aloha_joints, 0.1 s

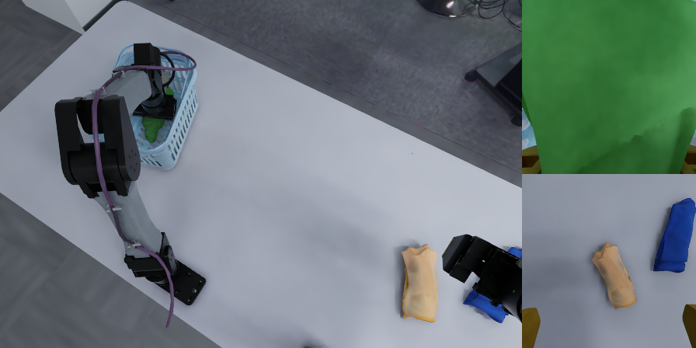R joints -12 76 99 -84 -5 -11, 271 -275 313, 49 -1 -87, 0 -100 2, 93. L joints 35 113 77 -36 -11 8, 330 501 37, 13 32 -94, 50 -84 -22, 52. Camera 51 -7 803, 33 20 -92, 52 -86 0
[0.614, 1.972, 1.338, -0.633, -0.193, 0.137, 0.55, -0.208, 1.328, 1.724, -1.460, -0.088, -0.200, 1.00]

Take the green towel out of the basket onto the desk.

[0.602, 1.907, 1.384, -0.747, -0.200, 0.127, 0.51, -0.208, 1.328, 1.724, -1.460, -0.088, -0.199, 1.00]
